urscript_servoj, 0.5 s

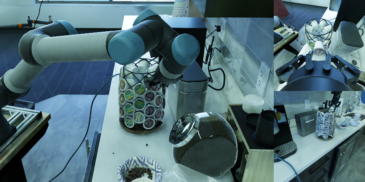R joints -193 -41 28 -43 -62 -146, 701 97 262, -38 56 -74, 83 56 0, 45. Camera 889 -800 749, -25 84 -49, 96 28 0
servoj([-3.3636, -0.7194, 0.4830, -0.7432, -1.0890, -2.5418])
rq_move(121)

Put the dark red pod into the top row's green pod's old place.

servoj([-3.3270, -0.8288, 0.7046, -0.8668, -1.0677, -2.5168])
rq_move(240)
